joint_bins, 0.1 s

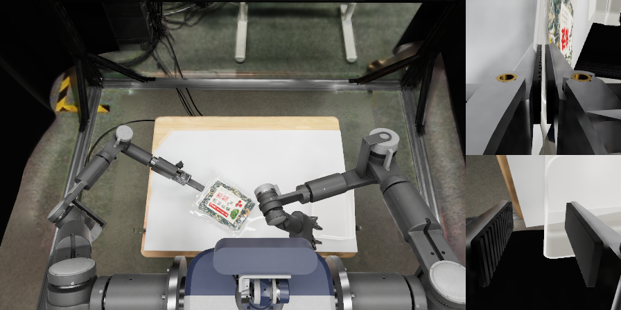R joints -23 96 -3 -103 75 124 29, 219 -232 128, 5 -51 -86, 99 -12 12, 39. L joints -121 -67 135 -63 -105 82 12, 420 180 50, -35 -83 -43, -17 -39 90, 2. Camera -47 39 1350, 42 1 -91, 0 -100 -1

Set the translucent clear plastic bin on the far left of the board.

128 125 128 125 129 128 129 139 128 128 128 128 128 128 128 0
